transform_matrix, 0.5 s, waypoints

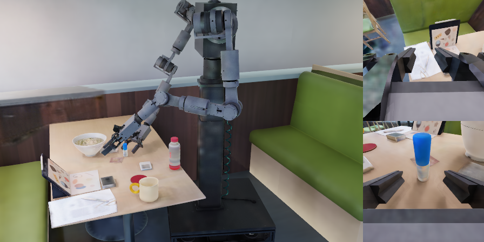R 547 -92 28, 55 66 -51, 77 -64 1, 74. L 601 442 285, 73 -2 -68, -1 -100 2, 39. Base. Camera 396 1872 934, -9 -94 -34, -100 9 0
right matrix: 0.326 0.766 0.554 0.547 0.397 -0.643 0.655 -0.092 0.858 0.006 -0.514 0.028; gripper: 0.074
left matrix: 0.682 -0.014 0.732 0.601 0.006 -1.000 -0.025 0.442 0.732 0.021 -0.681 0.285; gripper: 0.039
base: 0.000 0.000 0.000

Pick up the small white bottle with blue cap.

right matrix: 0.326 0.766 0.554 0.556 0.397 -0.643 0.655 -0.080 0.858 0.006 -0.514 0.018
left matrix: 0.682 -0.014 0.731 0.601 0.006 -1.000 -0.024 0.442 0.731 0.021 -0.682 0.285; gripper: 0.041
